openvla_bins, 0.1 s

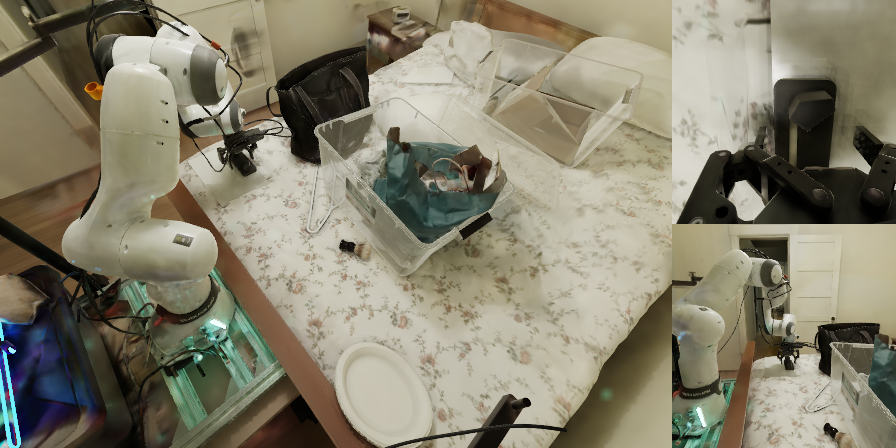R -373 -241 1229, -1 58 81, -78 51 -37, 88. Camera 901, 0 -56 -83

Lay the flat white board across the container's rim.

128 128 128 128 128 128 255
